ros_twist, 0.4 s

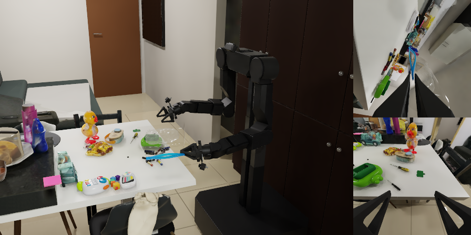R 439 -238 82, 93 -1 -37, -1 -100 1, 99. L 483 263 81, 97 -23 2, 10 48 87, 10. Camera 1034 1684 820, -32 -88 -34, -94 34 0

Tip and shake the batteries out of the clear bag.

right_twist: {linear: {x: 0.000, y: 0.000, z: 0.000}, angular: {x: 0.00, y: 0.00, z: 0.00}}
right_gripper: {position: 0.099}
left_twist: {linear: {x: -0.002, y: -0.003, z: -0.009}, angular: {x: -0.34, y: -0.02, z: -0.07}}
left_gripper: {position: 0.000}
